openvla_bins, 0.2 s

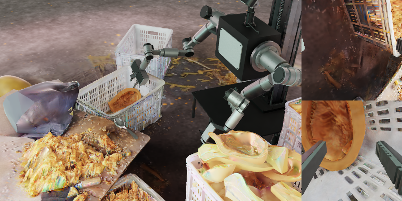R -124 -118 2580, -38 51 77, -41 -84 35, 49. L 240 265 1675, -50 80 33, -81 -30 -51, 92. Camera 1583, 0 -83 -56

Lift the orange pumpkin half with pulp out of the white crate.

128 130 132 128 128 128 133 128 128 128 128 128 128 255
